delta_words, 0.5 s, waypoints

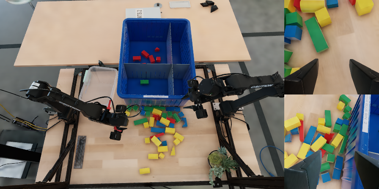R 203 779 333, -66 75 2, -17 -18 97, 39. L -102 936 270, 52 85 7, -16 18 -97, 40. Camera 1026, -1 90 44, 100 1 0

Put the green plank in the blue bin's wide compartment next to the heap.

R right 66 down 21 near 118 tipnear 9 ccw 31 tipleft 12 open 1 L right 43 down 36 away 32 tipnear 11 ccw 24 close 1
